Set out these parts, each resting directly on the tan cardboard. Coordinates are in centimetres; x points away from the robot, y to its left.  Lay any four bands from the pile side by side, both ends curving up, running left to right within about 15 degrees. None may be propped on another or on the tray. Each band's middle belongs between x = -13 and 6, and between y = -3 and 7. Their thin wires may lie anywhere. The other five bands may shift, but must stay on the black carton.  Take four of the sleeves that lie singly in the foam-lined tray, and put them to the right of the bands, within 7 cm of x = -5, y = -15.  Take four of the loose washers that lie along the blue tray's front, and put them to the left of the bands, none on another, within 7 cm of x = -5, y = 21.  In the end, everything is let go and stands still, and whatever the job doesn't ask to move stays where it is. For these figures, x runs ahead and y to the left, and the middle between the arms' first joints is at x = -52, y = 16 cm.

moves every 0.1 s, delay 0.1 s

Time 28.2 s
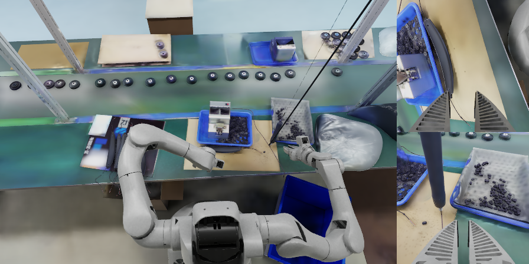C561 R624817401489580559598501517021e627753272 L505817385502588547465545418052e449683348

R514499507500504500505e506492506 L478490505498508503500
R516500511499504499505 L470494501496510505500
R512500511499504499500 L475494500497507504500
R512498513500504499500 L477492502497508503500
R514500513500505500500e503494513 L469495500496510504500
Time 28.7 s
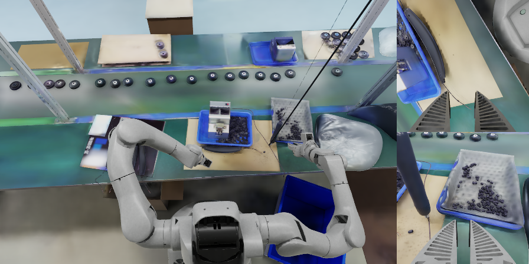C561 R631816406494580559600501509025e628751277 L490815385502592540448535422052e444666342

R512499510500504500500e505492510 L476493501497508503500
R511498516500504499500 L478493501497508503500
R508502521500504499500 L470495499495511504500
R508497520501503499500 L476495500496508503500
R508496521501503499500 L477493503497508502500
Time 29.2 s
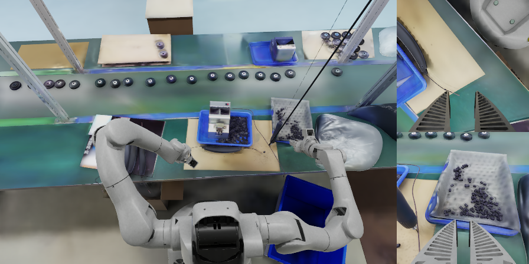C561 R635817413498580559600501503025e628750284 L476814383501595532434525429052e439657336

R508499524500504500500e500496523 L469495501496510503500
R507497521500504500500e501495519 L475494501497508503500e483493490
R510493524502504499500 L477493502497508502500e480496491
R508498526501504499500 L469496500495510503500
R506497522501504499500 L475496501496508502500
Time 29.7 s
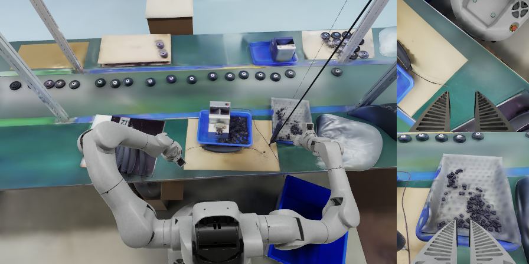C561 R638820422501581558600501497025e627750293 L461813382501597525421516440052e432654331

R508494524501504499500 L476495502497508502500e480500492
R507501524500504499500 L468497499496510503500e474503491
R507499521501503499500 L474498499496507501500
R506498521501503499500 L474498499496508501496
R506502523500504499500 L468498498495510502500
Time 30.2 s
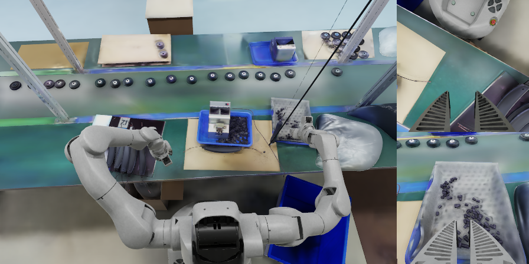C561 R640820432505581559600500491025e622751304 L447812381500598518413509452051e424655327

R505499521501503500500e494496520 L474497499496508501500e472511491
R505497522501503500500e494495520 L474497499496508501500e466515490
R508498524501504499504 L468501495495509501500
R506497523501503499500 L472502495496508501500
R504501518 L473501495495508500500e480514495
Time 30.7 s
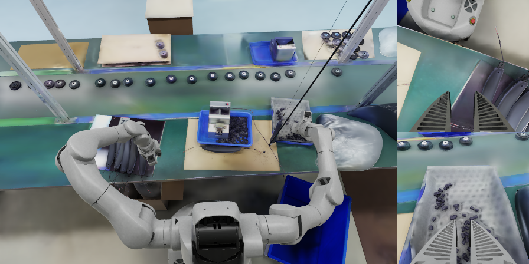C561 R642821441508580559599501485027e618750313 L434811379499599511406503466048e415658324

R502504515 L471501496495509500500e477518494
R502505513 L471503493495507500500
R501501509 L485503494497504500500
R502501507 L488501497498503500500e485513495
R502503506500501499500 L486501497498504500500e482516494
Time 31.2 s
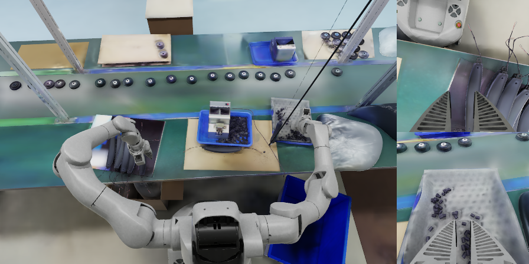C561 R643823447509580559599501484028e614749319 L422810378499600506402501479048e409663322

R501503506 L484504493497503500500
R501502505 L488503494497503500500
R502502504 L492501497498503500500e491511497
R501501504 L493501498e489512496
R501501504 L492504494498501499500
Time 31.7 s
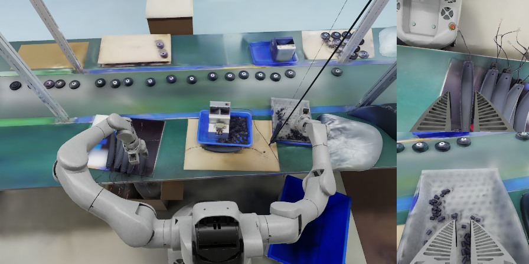C561 R643825449509580559599501483028e613749321 L416811377499600503401500484048e404668320

R501501503 L493503496
R501501503 L495501498499501500500
R501501503 L495501498499502500500
R501501503 L496500498e496506499
L499500498e496506498
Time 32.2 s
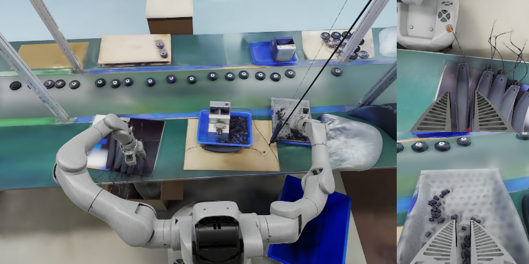C561 R643826450509580559599501483028e612749322 L414811376500600502401500487048e403670320

L499502497
L499502498
hold
hold
hold
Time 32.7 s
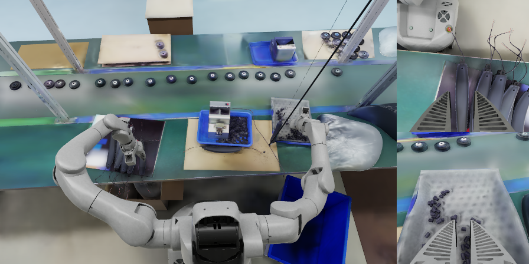C561 R644826450510580559599500483028e611749322 L413811376500600501401500486048e403671321

hold
R500502500500500500490 L501511489492500499494
R500504500500500500490 L502522480485500499494
R500504500500500500494 L502518483488500500500
R500503500 L502517483489501500494
